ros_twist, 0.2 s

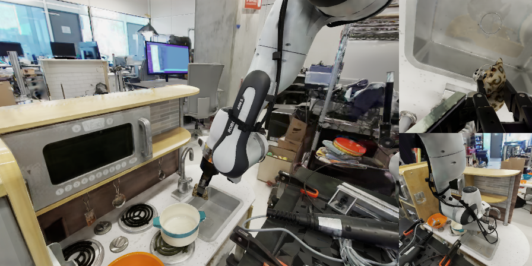R 615 -66 137, 28 2 -96, -37 93 -9, 26. Camera 241 404 604, 60 -71 -37, -76 -65 4

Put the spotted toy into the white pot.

twist: {linear: {x: -0.004, y: -0.001, z: 0.034}, angular: {x: 0.00, y: -0.02, z: -0.01}}
gripper: {position: 0.000}
